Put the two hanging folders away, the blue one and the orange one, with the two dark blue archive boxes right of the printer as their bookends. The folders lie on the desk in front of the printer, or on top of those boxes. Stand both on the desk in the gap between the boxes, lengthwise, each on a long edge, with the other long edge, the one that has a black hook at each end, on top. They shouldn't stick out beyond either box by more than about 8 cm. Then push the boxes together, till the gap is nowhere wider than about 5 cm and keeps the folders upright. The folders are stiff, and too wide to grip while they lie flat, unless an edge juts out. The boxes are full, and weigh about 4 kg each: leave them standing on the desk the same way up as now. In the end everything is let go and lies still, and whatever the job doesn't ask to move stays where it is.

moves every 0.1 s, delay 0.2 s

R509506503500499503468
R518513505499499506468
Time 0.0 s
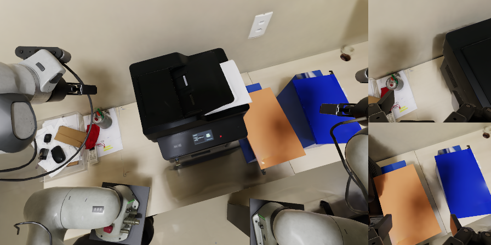C569 R608637310507589544599497489088e576587166 L411635333508588547599497488088e411588183

R526519508499498508471
R526518510499497508482
R525517510500497509491
R525517509500497509500
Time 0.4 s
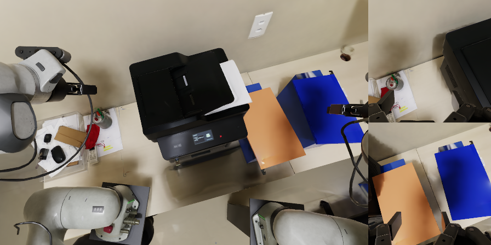C569 R617644312498590543599507491056e580581171 L411635333508588547599497488088e411588183

R526518509499498508500
R525517509499498508500
R526517510499497509500
R526518510500497509500
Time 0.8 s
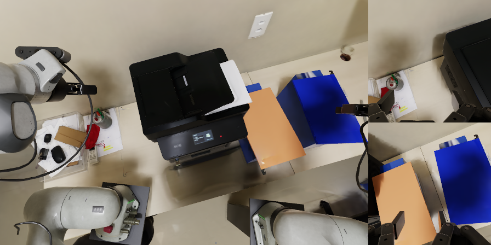C569 R629652316484590541598520494056e590574182 L411635333508588547599497488088e411588183

R527518510500497509500
R526518510499498508500
R526517510499498509500
R526517509499497509500
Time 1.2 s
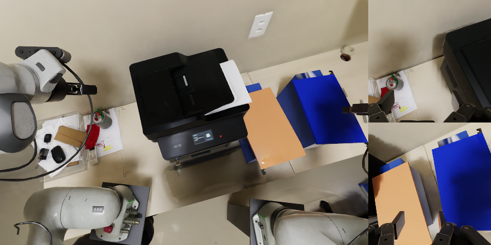C569 R638659319473588540595531496056e598569194 L411635333508588547599497488088e411588183

R527518509500497509500
R527518509499497508500
R526518510499497508500
R522520507498498509500
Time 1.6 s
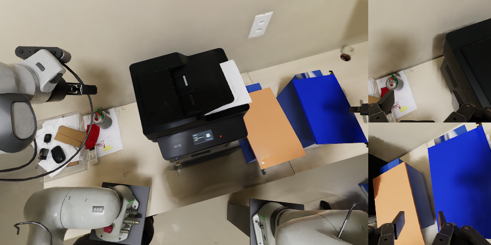C569 R649667322461584538590543499056e604566213 L411635333508588547599497488088e411588183

R517510507500499505500
R517502506501499502500
R513505507501499503500e475515577
R519516504500498507500e498527578
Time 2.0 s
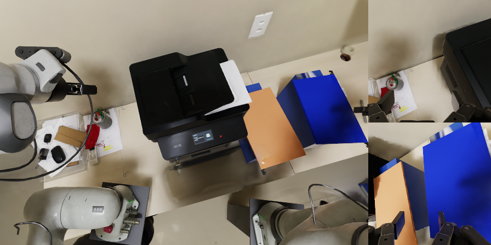C569 R656671325454581536587549500056e600566242 L411635333508588547599497488088e411588183

R523518510500497508500
R528515510500497509500
R528516509499498509500
R525518511499498509500
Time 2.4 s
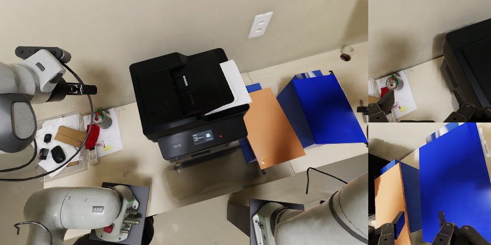C569 R665679327444576534581558503056e602577268 L411635333508588547599497488088e411588183

R526519511499497509500
R527519509499497509500
R526519510499497509500
R524519511499498509500
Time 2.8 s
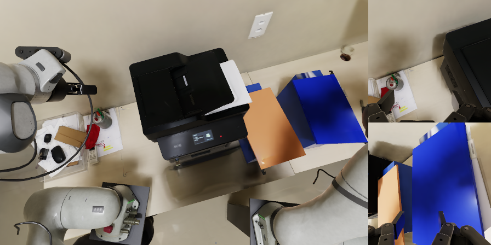C569 R675687330434568531573568504056e617593279 L411635333508588547599497488088e411588183

R523521511499498509500e544543496
R523522510500498508500e544546491
R520523511500498508500
R515525512499497508500
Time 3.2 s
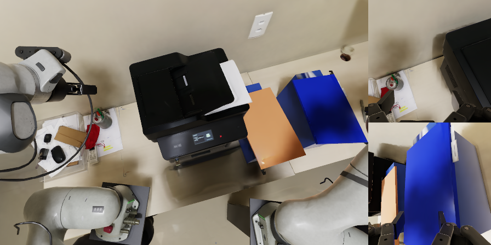C569 R685697334425560529564577505056e634612280 L411635333508588547599497488088e411588183

R506529515499497508500
R502528516499498507500
R501515509499499504500
R495508509
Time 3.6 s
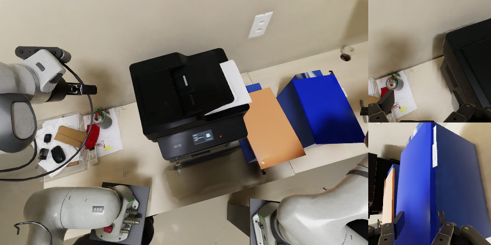C569 R687709339418551526554584506056e646630276 L411635333508588547599497488088e411588183

R490505511500500501500
R486510513
R492511507
R495505504e499500501
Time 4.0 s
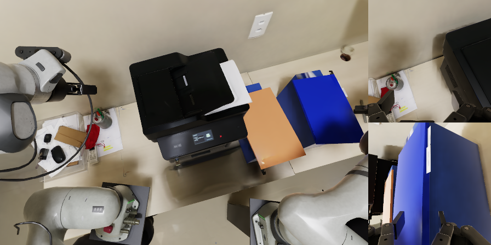C569 R684713344417550524553585506056e647636275 L411635333508588547599497488088e411588183

R495501504e499497501
R492503505
R493503504
R494503503
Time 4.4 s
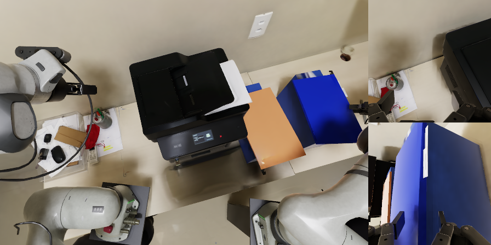C569 R682714346417550525553585506056e646635277 L411635333508588547599497488088e411588183

R495502503
R494503503
R495502503
R498501501
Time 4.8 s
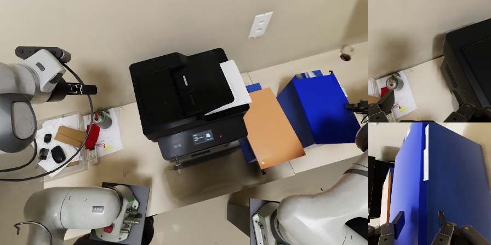C569 R679715347417550525553585506056e644634278 L411635333508588547599497488088e411588183

hold
hold
hold
hold
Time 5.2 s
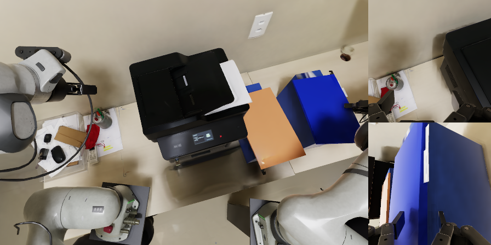C569 R679715347417550525553585506056e643634279 L411635333508588547599497488088e411588183

hold
R498499500500499500460
R497498500500499500460
R497497499500500500460
R498497499500500500460
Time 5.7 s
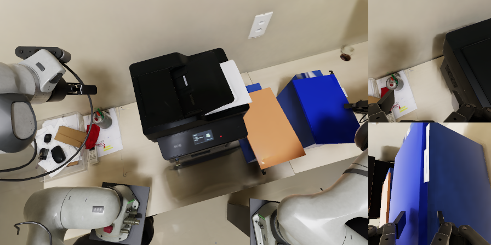C569 R678715347417550524553585507037e643633279 L411635333508588547599497488088e411588183

R498487498500500500468
R495478499499500500474
R493467498499500500475
R492464499500500499478
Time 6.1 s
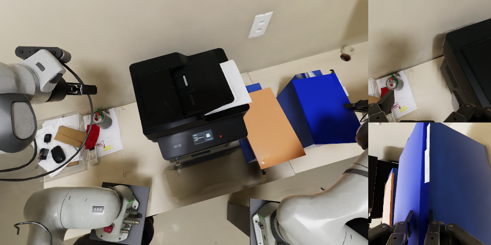C569 R677709347416549525552585506022e641628280 L411635333508588547599497488088e411588183

R492464499500500499482
R493465499500500499485
R489467498500500497488
R483468498500500494489
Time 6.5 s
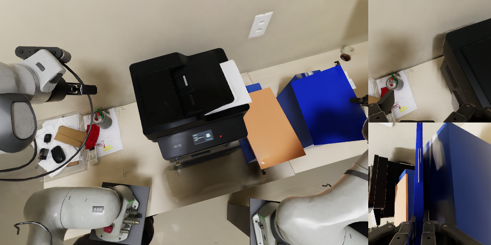C569 R674694347417550524553585507011e635615281 L411635333508588547599497488088e411588183

R472476500501500490489e459445497
R468484501502500486489e453443493
R466494500503500485490
R467499499503499484490
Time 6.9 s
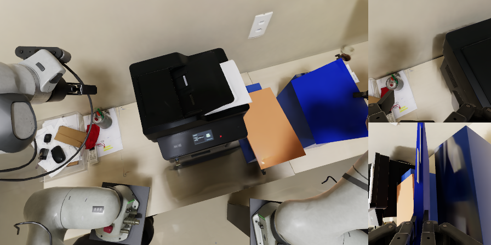C569 R663684347426563525566574509011e620595278 L411635333508588547599497488088e411588183

R467502500502499483490
R467501500502500482490
R467500500503500483490
R468500500503500483490
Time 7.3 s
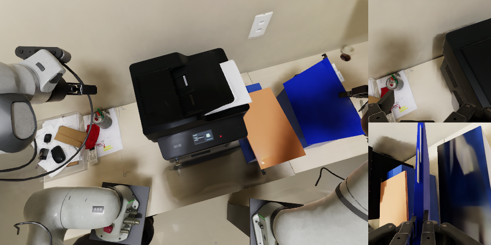C569 R651684348441577525581558513011e604580271 L411635333508588547599497488088e411588183

R468500500503500483490
R469500501503500483490
R482499499502501490490
R488499499501501492490
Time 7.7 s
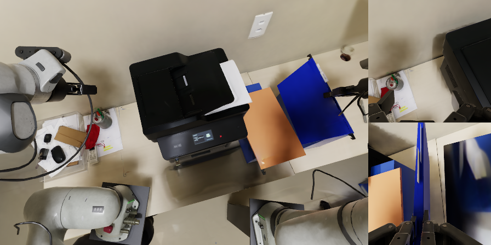C569 R635685348463588529593534517011e594568254 L411635333508588547599497488088e411588183

R489499501501500491490
R481498503502500490490
R486498502502501493490
R496499499501501495490
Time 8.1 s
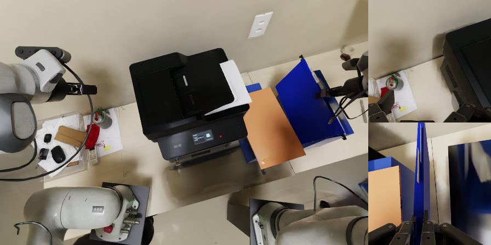C569 R629685349473592530596522518011e593564245 L411635333508588547599497488088e411588183

R495497501501501495490
R491498502501501495490
R493498502501501496490
R496498501501500497490
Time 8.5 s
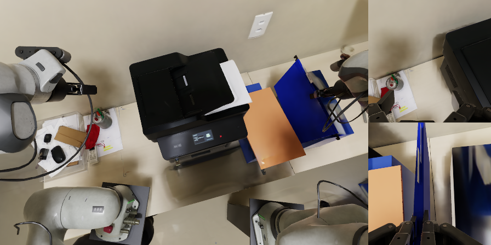C569 R626686348480593531597515518011e594563239 L411635333508588547599497488088e411588183

R496497502501500497490
R495498502501501496490
R497498502501501497490
R500498501
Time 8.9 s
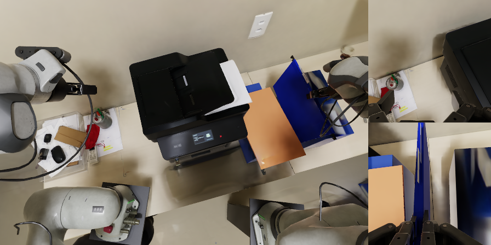C569 R623686348485594532598509519011e594563237 L411635333508588547599497488088e411588183

R502497501
R503497501
R502497501
R502497501
R502498501
hold
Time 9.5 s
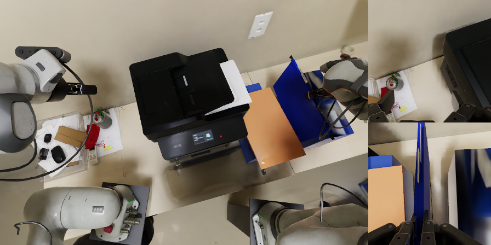C569 R623686348486594532598509519011e594563236 L411635333508588547599497488088e411588183

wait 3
R499511501
R499523501500500502490
R498533502
R499533503501500502490
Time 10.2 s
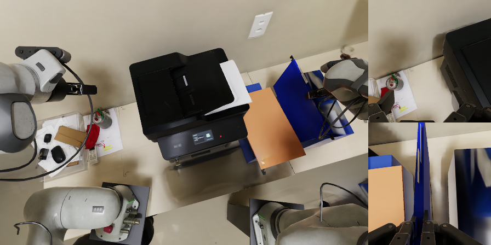C569 R623692348484594532598510519011e592564241 L411635333508588547599497488088e411588183

R498531503
R499532502
R499533502
R500533502501500501490
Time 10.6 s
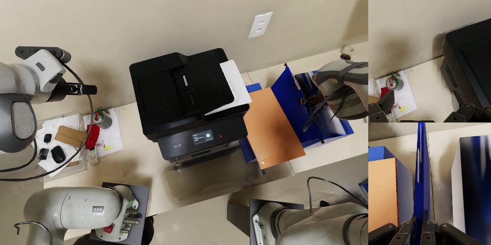C569 R622705348482593532598512519011e587568255 L411635333508588547599497488088e411588183

R501533502
R501531501
R500519501
R499515502
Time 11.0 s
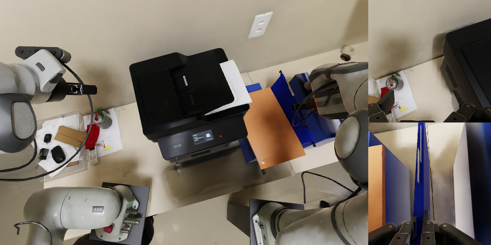C569 R622718348481593532597513519011e583573266 L411635333508588547599497488088e411588183

R501514501
R502519499
R501513500
R500507502
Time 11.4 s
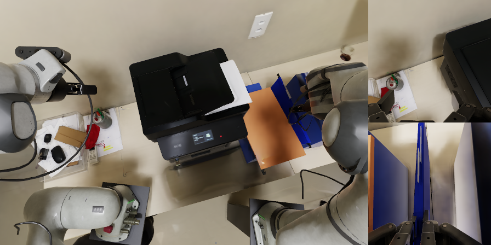C569 R622724348481593532597513519011e583576271 L411635333508588547599497488088e411588183

R500507501
R500510498
R500507500
R501504501
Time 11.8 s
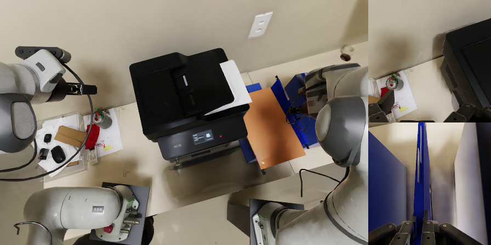C569 R622727349481593532597513519011e582578274 L411635333508588547599497488088e411588183

R501505500
R501509499
R500509499
R501504500
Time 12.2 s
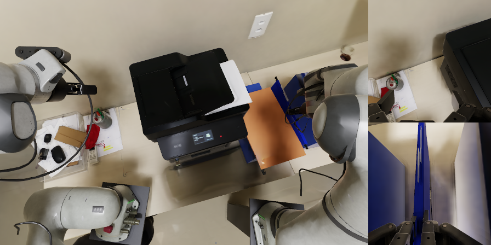C569 R622730349481593532597513519011e582580276 L411635333508588547599497488088e411588183

hold
hold
hold
hold
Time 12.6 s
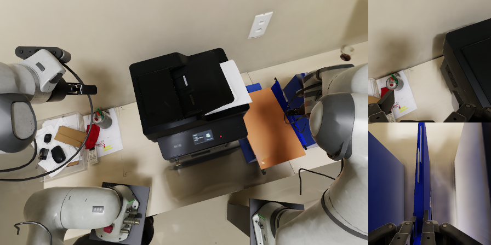C569 R622731349481593532597513519011e582581277 L411635333508588547599497488088e411588183

R499499499500500500533
R498498499500500500533
R498486499500500500531
R499477498500500499522
R499460498500500500513
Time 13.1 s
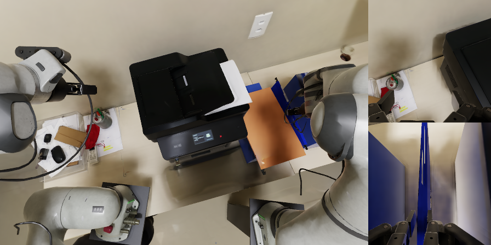C569 R622727349482592533597513519036e583577272 L411635333508588547599497488088e411588183

R499452497
R496450492497499498500
R492454488496497495500
R485468481494495490500
